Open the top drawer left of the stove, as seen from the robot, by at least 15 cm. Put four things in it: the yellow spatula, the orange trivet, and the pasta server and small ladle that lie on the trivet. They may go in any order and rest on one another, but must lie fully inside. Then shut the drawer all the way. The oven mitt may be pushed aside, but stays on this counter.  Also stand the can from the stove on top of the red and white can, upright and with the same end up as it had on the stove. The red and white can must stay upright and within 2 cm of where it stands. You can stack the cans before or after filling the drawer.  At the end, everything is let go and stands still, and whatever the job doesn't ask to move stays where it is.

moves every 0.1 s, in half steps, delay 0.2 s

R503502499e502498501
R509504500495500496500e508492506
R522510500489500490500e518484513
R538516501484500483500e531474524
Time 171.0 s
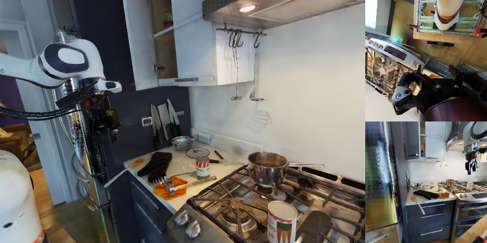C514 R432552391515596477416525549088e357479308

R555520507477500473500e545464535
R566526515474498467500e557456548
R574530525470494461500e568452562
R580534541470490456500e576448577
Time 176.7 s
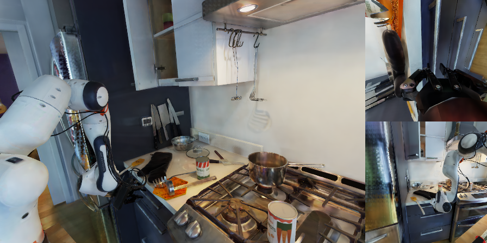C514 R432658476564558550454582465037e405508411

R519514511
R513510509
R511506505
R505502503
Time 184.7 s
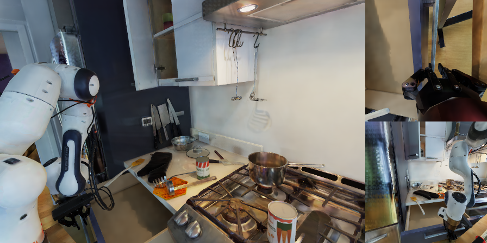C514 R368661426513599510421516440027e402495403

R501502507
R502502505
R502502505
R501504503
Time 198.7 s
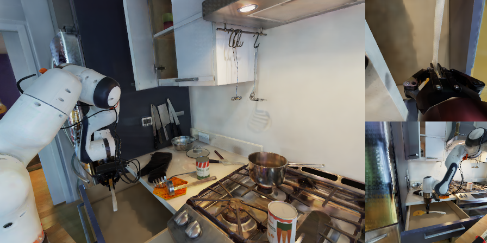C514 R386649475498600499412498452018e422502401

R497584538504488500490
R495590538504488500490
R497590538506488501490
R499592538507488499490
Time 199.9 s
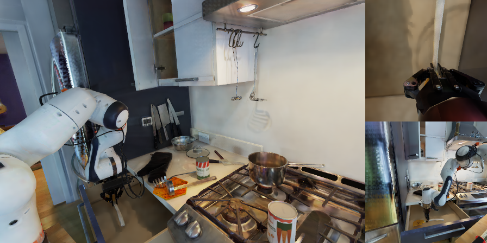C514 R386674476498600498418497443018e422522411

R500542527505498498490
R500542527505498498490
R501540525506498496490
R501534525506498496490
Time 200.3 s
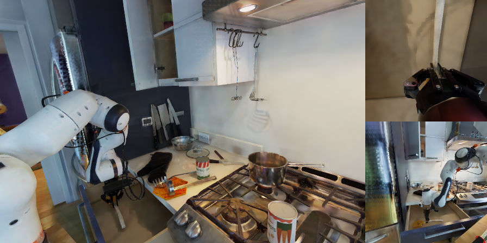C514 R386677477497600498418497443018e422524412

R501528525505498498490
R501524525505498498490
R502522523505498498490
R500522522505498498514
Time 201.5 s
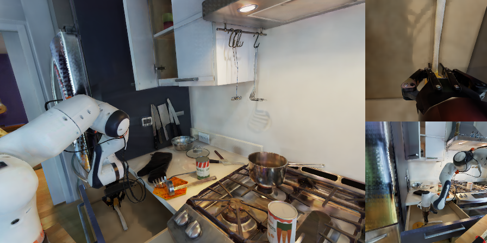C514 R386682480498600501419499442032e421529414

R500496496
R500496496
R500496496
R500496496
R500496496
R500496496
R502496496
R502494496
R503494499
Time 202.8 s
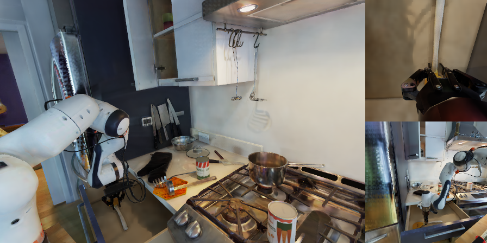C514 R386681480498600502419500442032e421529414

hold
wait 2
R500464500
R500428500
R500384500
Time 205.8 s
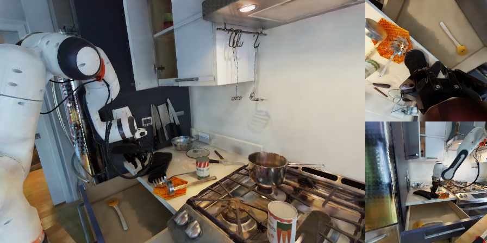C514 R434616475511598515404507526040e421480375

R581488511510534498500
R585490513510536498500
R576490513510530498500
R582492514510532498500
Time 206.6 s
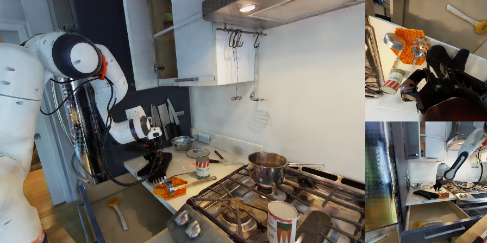C514 R458614472520597517420505560040e423480374

R573506518507530499500
R573510520508528502500
R567512522508526502500
R562514524506524501500
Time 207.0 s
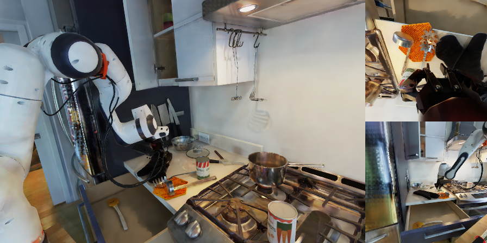C514 R470613470524595517432504573040e424480374

R555514525506520501500
R539516526504514502500
R533516523504510502500
R530516521502508501500
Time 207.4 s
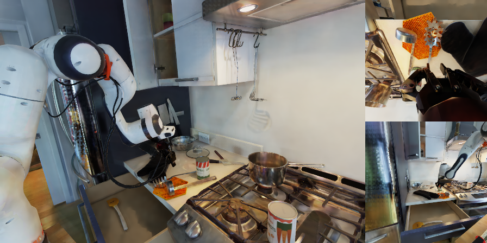C514 R478613470527595517441502581040e426482374

R528516520502508501500
R526514519502508501500
R526514519502506501500
R526516519502506501500
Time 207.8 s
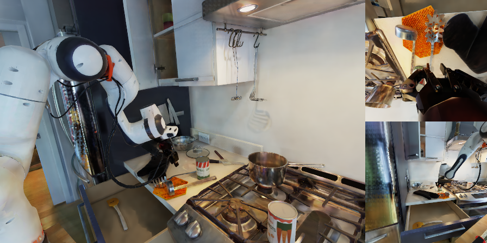C514 R481613470527595517446500584040e427483375

R524516519500506500500
R517516520
R512516521
R508516520
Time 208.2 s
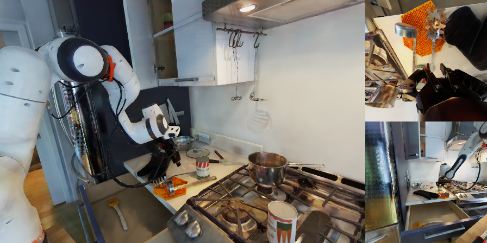C514 R484613470528594517449500586040e428483375

R506516519
R507516517
R507516517
R506516514
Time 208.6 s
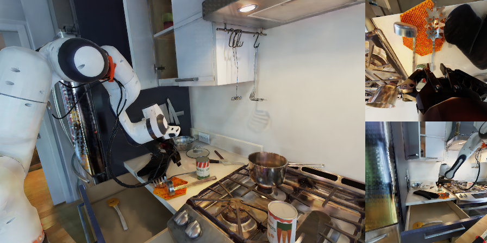C514 R484613471529594517450499586040e428484376

R506512510
R505506504
hold
R499496497
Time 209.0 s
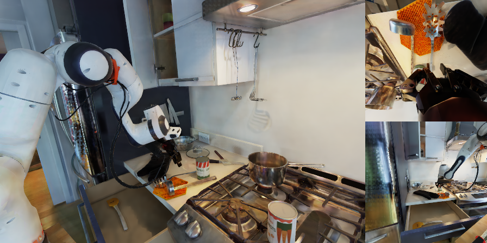C514 R485615473528594517449500586040e430485377

R497496496
R497496496
R497496496
R497496496
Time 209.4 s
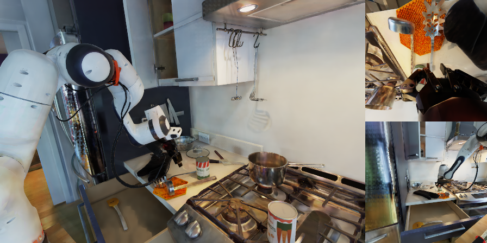C514 R485615473528595517449500586040e430486377

R497496496
R497496496
R497496496
R497496496
R498496495
R498496495
R498498495
R498500495
R498500495
R499500497
hold
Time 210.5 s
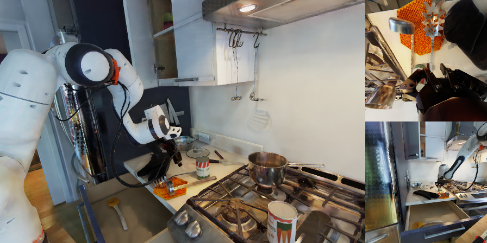C514 R485615473528595516449500586040e430486377

hold
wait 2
R503522504495500511500
R508542506489500522500
R512564512485500531500
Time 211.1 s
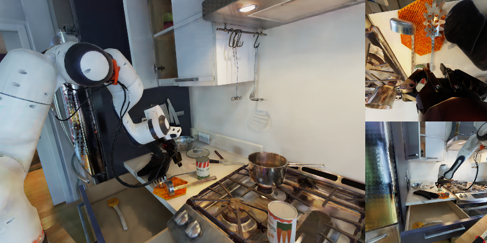C514 R485615472528595516449501586040e431486377

R517578524487500531500
R517578533490500529500
R515576534496502522500
R511566532498502517500
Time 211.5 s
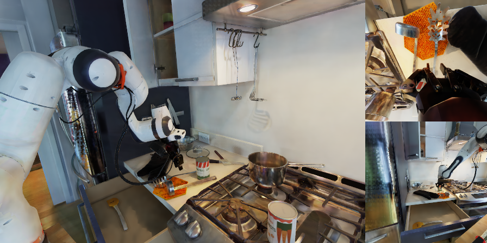C514 R486621470517598507448503585040e435490378

R506558528498502513500
R504546524500502509500
R503538521501502507500
R504536520502502505500
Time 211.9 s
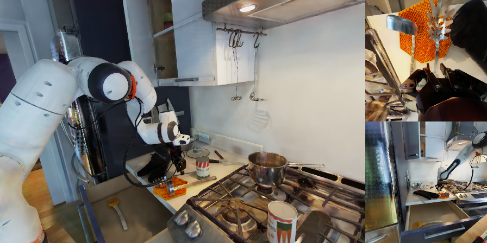C514 R487628472511599505448501585040e441496380

R504534520
R505536518
R505538518
R505534518
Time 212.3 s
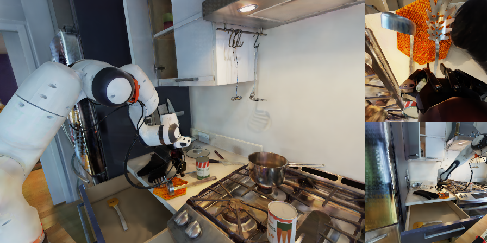C514 R486631472510599505448501585040e442498380

R506528519
R508524520
R508520520
R509520518
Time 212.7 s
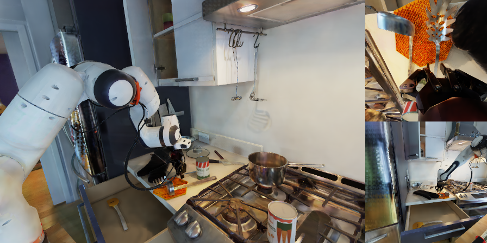C514 R486633472509599505448501586040e443500381

R509520518
R507518517
R507516512502500501461
R505508509502500501461
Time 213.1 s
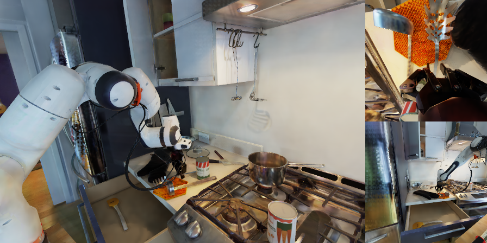C514 R486634473509599505448500586040e443501382

R503502504500500500463
R502498501500500500473
R499496497500500500483
R497496496500500500489
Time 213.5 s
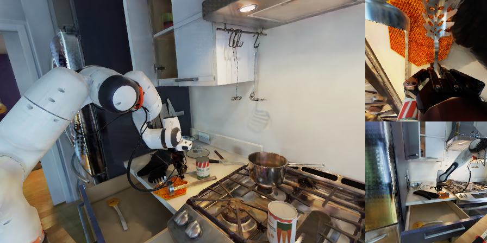C514 R487636474509599506448500586012e444503383

R497496496500500500489
R497496496500500500489
R497496496
R497496496
R497496496
R497496496
R497496496
R497496496
R497496496
R497496496
R497496496
R499498497
hold
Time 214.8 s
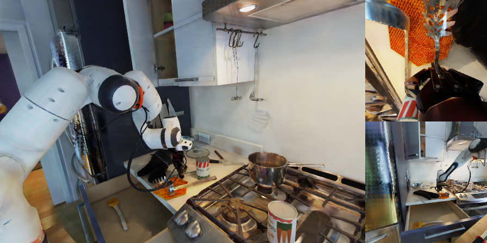C514 R487635474509599506448500586012e444503383

hold
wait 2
R498470499
R495442497
R470418488500508500490
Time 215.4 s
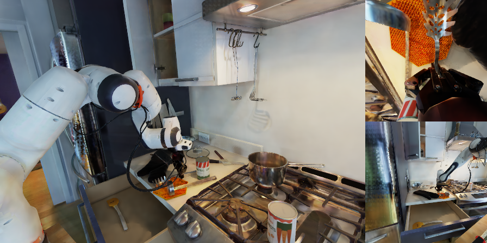C514 R487635474509599506448500586012e443501382

R442404478499516502490
R416420468496524503490
R402440459495532502490
R396460453495534502490
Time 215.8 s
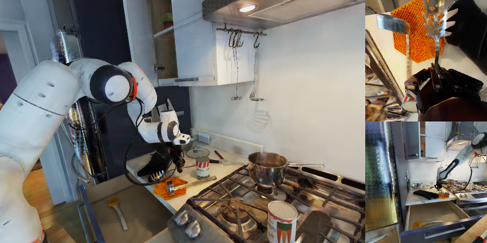C514 R483624475509599508452497588012e438494380

R421476461495528502490
R421478470496530500490
R419478478498534499490
R410478483498536499490
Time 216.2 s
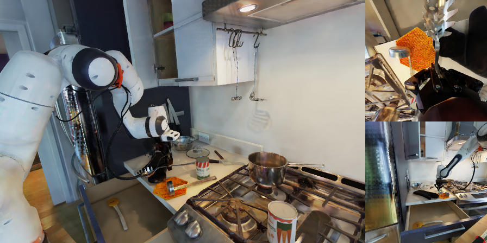C514 R470619469509599504465499594012e430486377

R401478489500540500490
R398478495501542498490
R412480497501540498490
R411482503501542498490
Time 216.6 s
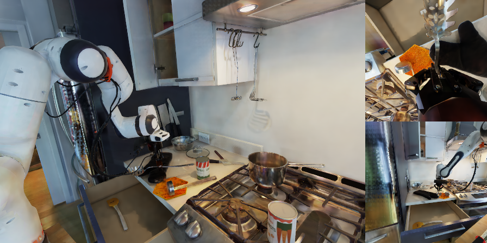C514 R457617467510600502482500598012e423482377

R412486506501544498490
R428488507501538498490
R421490511498540499490
R419492511498544499490
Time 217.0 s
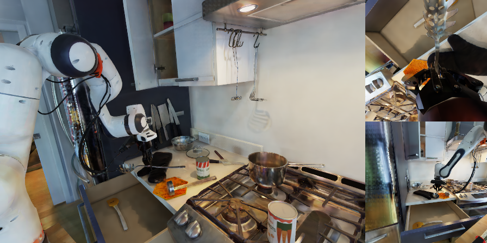C514 R443616468510599501501499600012e417479377

R435492510496538498490
R429494514496540498490
R423494516496544498490
R438494512496538498490
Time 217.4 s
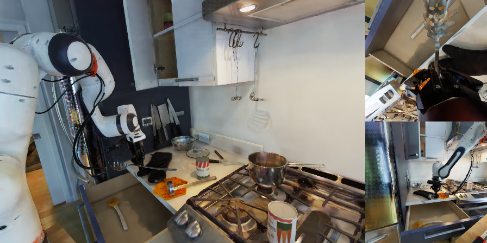C514 R432616470510600500519498598012e413478378

R432494516496540498490
R428494520496544498490
R442494518496538498490
R435500524496540498490
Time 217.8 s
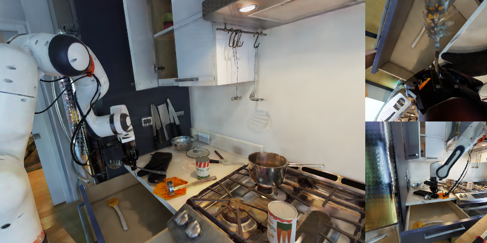C514 R421616471509600498538499593012e410478380

R429508527496542498490
R442510527496536498490
R443536530496534500490
R448558533496534500490
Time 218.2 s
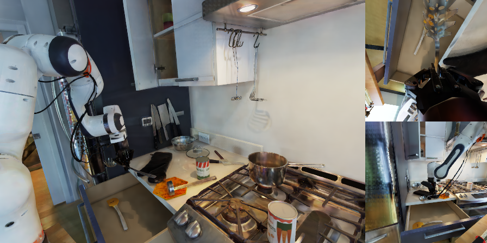C514 R411616473509599496554498584012e407478382

R450576534495534502490
R463594535496526500490
R474604539498518499490
R487612540501512498490
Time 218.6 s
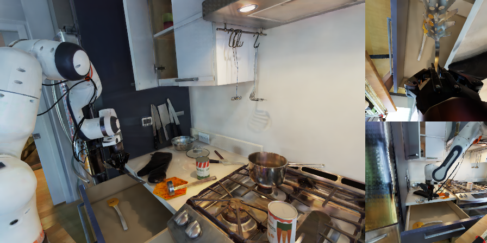C514 R403623474508599493566500575012e407482388

R494590539501508498490
R494592539501506498490e501566567
R494594539503506499490e493570568
R491604540504506497490
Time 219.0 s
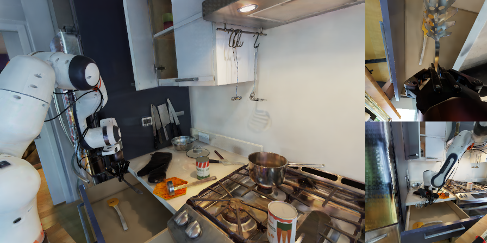C514 R402636475507599491569501572012e408489396

R488586534
R486592533
R488598534501506498490
R491608536501506498490e477586565
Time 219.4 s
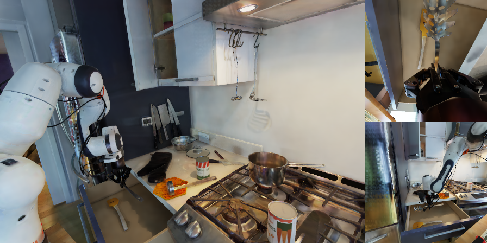C514 R402647477507599492571501571012e406496403

R491594531e473574556
R490600531
R483598530500504500490
R484598528
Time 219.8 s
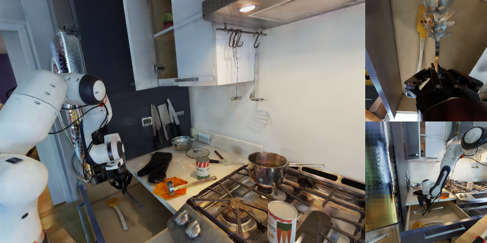C514 R402658478508599492572500569012e404504409

R488586525e475574541
R489580522e471570537
R488572521
R487564518
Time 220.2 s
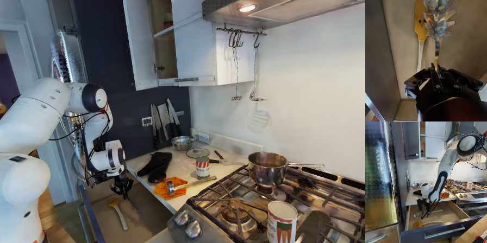C514 R402668480508599492574500567012e401511413

R486558515
R489554513
R490550511e481546520
R490548511e478544518
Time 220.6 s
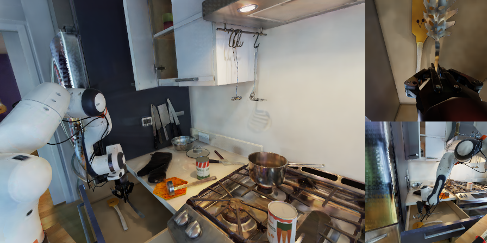C514 R401673481508599492574499567012e398515416

R488548510
R485548508
R485546508
R488540507
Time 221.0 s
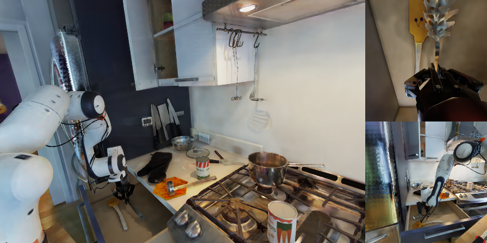C514 R401676481508599492574499567012e397518417

R489536508
R489530508
R488528505
R487528505499498502520
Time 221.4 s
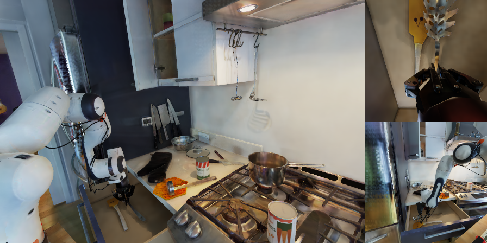C514 R402677481508599492574499567012e396519418

R487528505499498502520
R488526503499498502520
R489520504499498502511
R492512503
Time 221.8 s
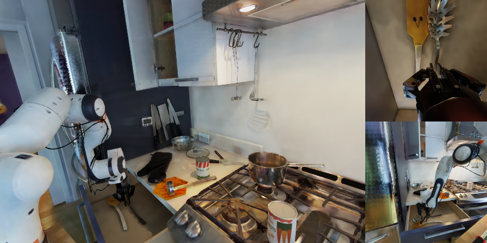C514 R401679482508599492574499567029e396521418

R495504502
hold
R498496499
R499496497
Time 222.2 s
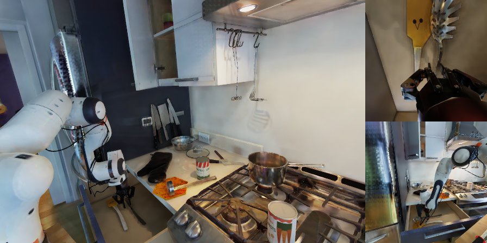C514 R400681482508599492573499568032e395523419

R500496496
R500496496
R502496496
R502496496
R502496496
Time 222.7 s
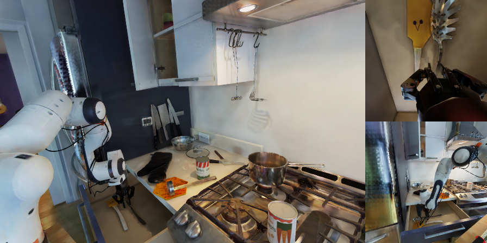C514 R400681483508599492573500568032e396523419

R500496496
R500496496
R500496496
R500496496
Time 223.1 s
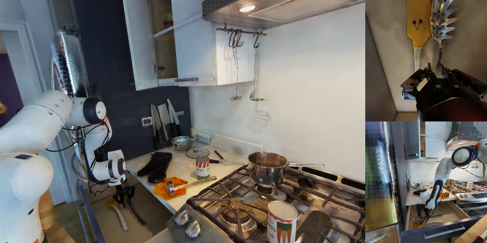C514 R400681482507599492574500568032e396523419

R500496496
R500496496
R500496496
R499496497
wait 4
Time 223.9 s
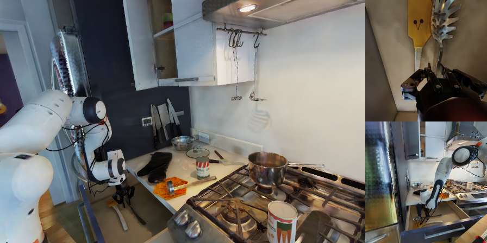C514 R400681482507599492573500568032e396522419

hold
R500464500
R500426500
R503382499
R503348495
R505332489498496499500
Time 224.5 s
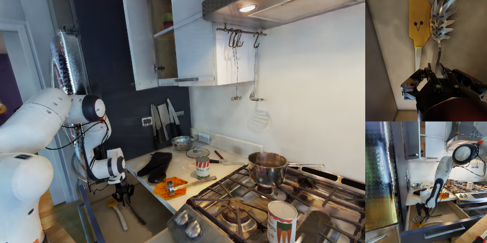C514 R400675483508599493573499568032e396517416

R509326482498494499500
R513330478496490498500
R517334475496486498500
R524338474496482498506
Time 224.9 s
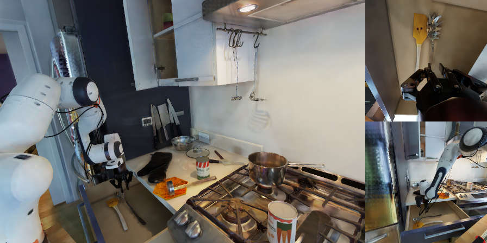C514 R401650484509599493571498570032e396501408

R531342473497478496506
R556356467498470495506
R577368460498464495500
R592406458497462492500
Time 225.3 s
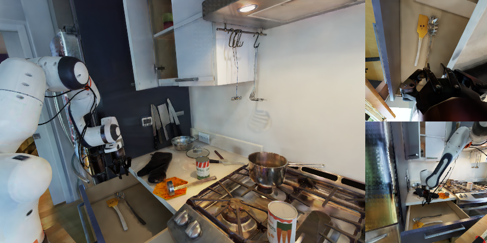C514 R405627482512599493563498578038e397486395

R599436457497464492500
R597460461498464490500
R571478473499474493500
R570488479499474493500
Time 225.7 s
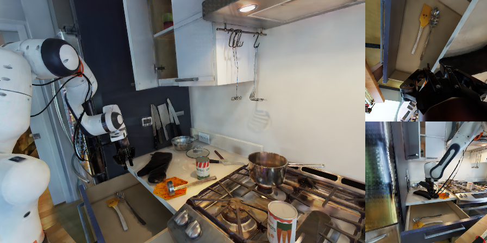C514 R418615475515599494547498588039e398478385

R578494482502470492500
R591496482504466491500
R577496489505474494500
R582496487504474493500
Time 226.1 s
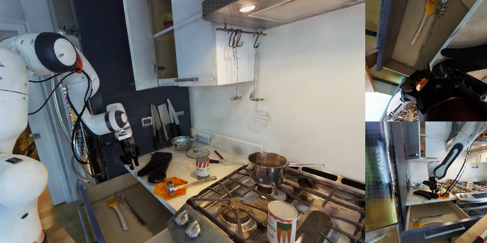C514 R428614470519598494534499594039e400476382

R584494488504470493500
R594494486504466491500
R576494490506474492500
R580494488504474491500
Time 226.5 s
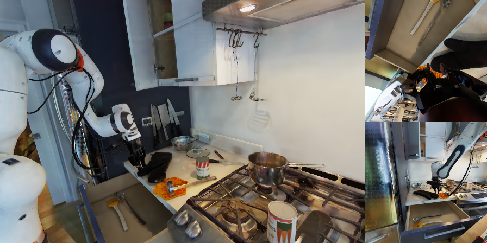C514 R440614466521598496521499598039e403476380

R582494487504470493500
R593492483504466491500
R579494489504474493500
R582494487504472493500
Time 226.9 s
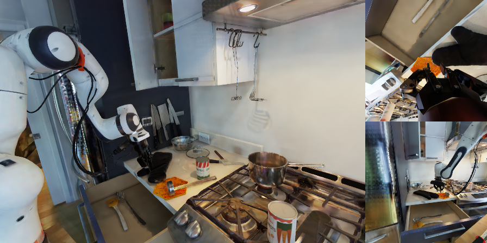C514 R450614462524597499508499600039e406475378

R584494488504470493500
R594494486504466491500
R580494488504474491500
R582496487504472491500
